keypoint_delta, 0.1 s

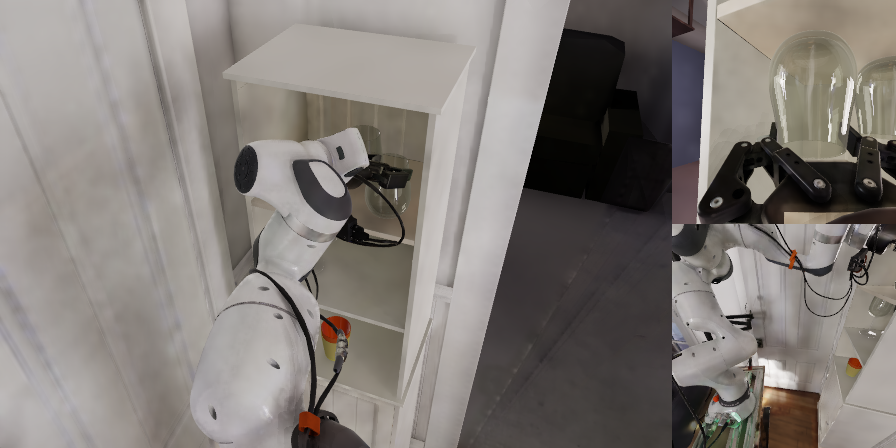R 108 522 854, 70 37 61, -67 4 74, 75. Camera 1124, 0 61 79, 100 0 0

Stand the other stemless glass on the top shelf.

R496498521472498535524490476
